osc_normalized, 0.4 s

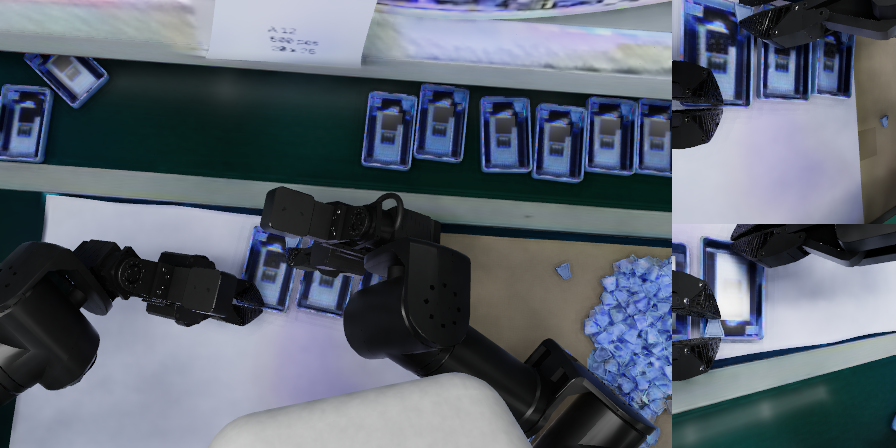R 317 87 34, 7 50 -86, 99 -13 0, 17. L 225 131 21, -8 -58 -81, -99 14 0, 2. Camera 185 18 953, 17 1 -98, 7 -100 0

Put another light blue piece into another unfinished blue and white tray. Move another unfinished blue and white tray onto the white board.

[0.000, 0.000, 0.000, 0.000, 0.000, 0.000, 0.30, 0.000, 0.000, 0.000, 0.000, 0.000, 0.000, 1.00]
